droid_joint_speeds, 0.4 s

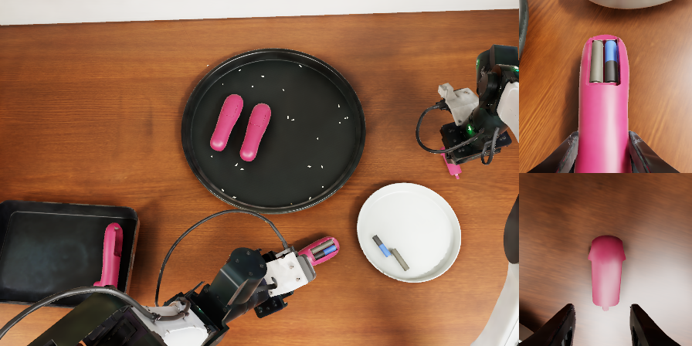R joints -8 125 94 -59 -1 -24, 413 -304 48, 1 1 -100, 28 -96 -1, 35. L joints -44 90 12 38 6 21, 208 13 31, 45 -62 -64, -87 -45 -19, 30. Camera 29 37 925, 37 3 -93, 0 -100 -3

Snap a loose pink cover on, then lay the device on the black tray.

[0.00, 0.01, 0.01, -0.01, 0.00, 0.00, 0.62, 0.01, 0.00, 0.00, 0.01, 0.01, -0.01, 0.81]
